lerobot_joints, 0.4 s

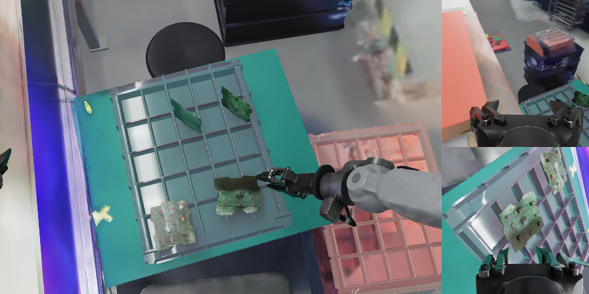R joints 70 47 -148 113 -4 13 14, 444 -147 78, 31 61 -73, 33 65 68, 47. L joints 34 74 -6 -115 -134 26 33, 414 333 532, 78 -22 -59, -27 -96 0, 89. Camera 124 -6 1216, 35 -3 -94, -10 -100 0
{"right_j1.pos": 69.7, "right_j2.pos": 47.2, "right_j3.pos": -147.7, "right_j4.pos": 112.6, "right_j5.pos": -4.3, "right_j6.pos": 12.9, "right_j7.pos": 14.0, "right_grip.pos": 53, "left_j1.pos": 33.6, "left_j2.pos": 74.2, "left_j3.pos": -6.5, "left_j4.pos": -115.2, "left_j5.pos": -134.0, "left_j6.pos": 26.3, "left_j7.pos": 32.9, "left_grip.pos": 100}

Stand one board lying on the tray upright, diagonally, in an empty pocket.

{"right_j1.pos": 70.0, "right_j2.pos": 47.5, "right_j3.pos": -150.1, "right_j4.pos": 113.9, "right_j5.pos": -11.7, "right_j6.pos": 14.6, "right_j7.pos": 16.2, "right_grip.pos": 54, "left_j1.pos": 33.6, "left_j2.pos": 74.2, "left_j3.pos": -6.5, "left_j4.pos": -115.2, "left_j5.pos": -134.0, "left_j6.pos": 26.3, "left_j7.pos": 32.9, "left_grip.pos": 100}
